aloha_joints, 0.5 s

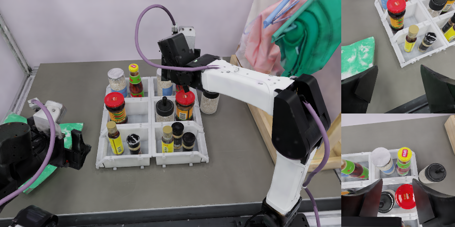R joints 38 102 85 -19 37 25, 440 -76 215, 87 -6 -49, -9 -100 -3, 60. L joints -26 21 34 -36 -3 -1, 195 222 202, 84 -34 -41, -38 -93 0, 81. Camera -197 -7 765, 64 -4 -76, -6 -100 0
[-0.452, 0.372, 0.587, -0.636, -0.058, -0.016, 0.94, 0.670, 1.772, 1.485, -0.333, 0.652, 0.428, 0.69]

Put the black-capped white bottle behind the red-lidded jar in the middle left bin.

[-0.452, 0.372, 0.587, -0.636, -0.058, -0.016, 0.95, 0.507, 1.854, 1.678, -0.772, 0.674, 0.716, 0.71]
